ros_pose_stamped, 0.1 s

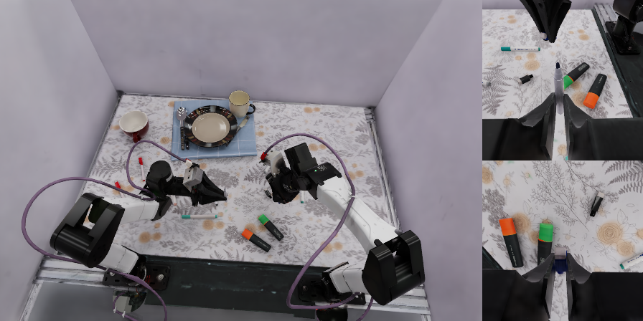R 250 -118 124, 23 49 -84, 78 -61 -14, 11. L 226 48 151, -2 -100 -1, -100 2 3, 8. Camera -132 -20 943, 53 2 -85, 7 -100 1
right_pose: {position: {x: 0.2495, y: -0.1178, z: 0.1235}, orientation: {x: -0.871, y: -0.402, z: -0.216, w: 0.183}}
right_gripper: {position: 0.0107}
left_pose: {position: {x: 0.2264, y: 0.0477, z: 0.1513}, orientation: {x: 0.504, y: -0.500, z: 0.485, w: 0.510}}
left_gripper: {position: 0.0083}

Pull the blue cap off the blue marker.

right_pose: {position: {x: 0.2524, y: -0.1413, z: 0.0791}, orientation: {x: -0.940, y: -0.321, z: -0.092, w: 0.070}}
right_gripper: {position: 0.0000}
left_pose: {position: {x: 0.2262, y: 0.0477, z: 0.1511}, orientation: {x: 0.503, y: -0.502, z: 0.487, w: 0.508}}
left_gripper: {position: 0.0000}
